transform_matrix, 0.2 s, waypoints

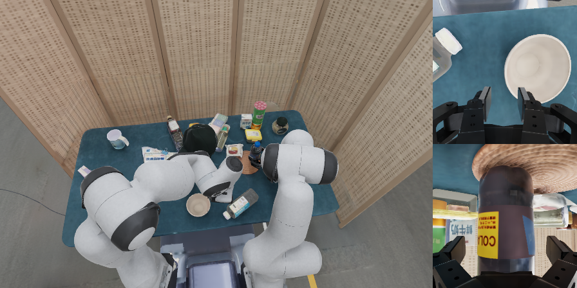R 576 -247 85, 75 56 -34, -60 80 -1, 85. L 296 -20 136, 1 23 -97, -2 97 23, 30. Camera -159 -26 1237, 57 0 -82, 1 -100 1
right matrix: -0.268 -0.602 0.752 0.576 -0.211 0.799 0.564 -0.247 -0.940 -0.007 -0.341 0.085; gripper: 0.085
left matrix: -1.000 -0.019 0.013 0.296 -0.015 0.974 0.227 -0.020 -0.016 0.226 -0.974 0.136; gripper: 0.030

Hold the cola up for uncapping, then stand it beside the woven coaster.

right matrix: -0.273 -0.601 0.751 0.579 -0.207 0.799 0.565 -0.246 -0.939 -0.001 -0.343 0.084
left matrix: -0.997 -0.076 -0.007 0.297 -0.076 0.981 0.180 -0.042 -0.007 0.180 -0.984 0.181
